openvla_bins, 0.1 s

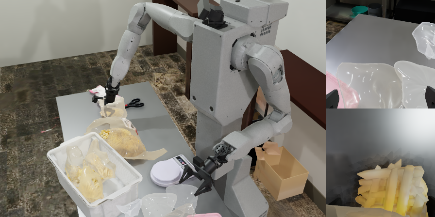R -343 27 2242, -25 82 52, -15 -56 81, 83. L 107 329 1523, -71 64 -29, -64 -43 64, 89. Base. Head -42 63. Camera 1315, 0 -83 -56

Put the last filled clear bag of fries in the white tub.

128 128 128 128 127 128 219 128 128 128 128 128 128 252 128 128 128 128 128
